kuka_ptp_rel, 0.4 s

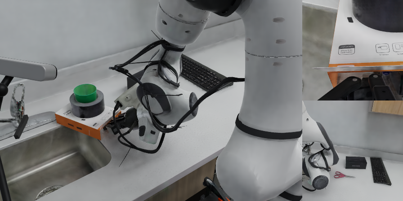R joints -4 13 3 -145 142 138 19, 546 59 20, 77 40 -50, 42 -90 -8, 14. Camera -166 416 645, 66 -50 -56, -61 -80 0

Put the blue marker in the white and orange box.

PTP_REL {A1 0.11, A2 -0.18, A3 -0.04, A4 -0.04, A5 0.26, A6 0.16, A7 0.13}
GRIP(24.7)
